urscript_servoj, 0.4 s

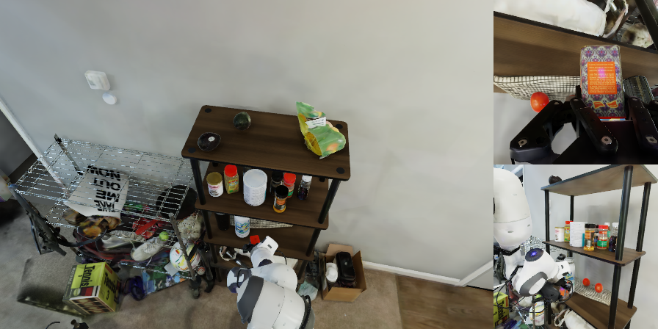R joints -42 29 36 -143 -17 205 -15, 598 29 116, 61 24 -75, -34 94 3, 45. Camera -20 -75 1469, 63 15 -76, 23 -97 0
servoj([-0.7307, 0.5145, 0.6271, -2.4955, -0.3028, 3.5850, -0.2608])
rq_move(123)

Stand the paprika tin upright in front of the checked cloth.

servoj([-0.8241, 0.8785, 0.6384, -2.2826, -0.5950, 3.6790, -0.4175])
rq_move(161)
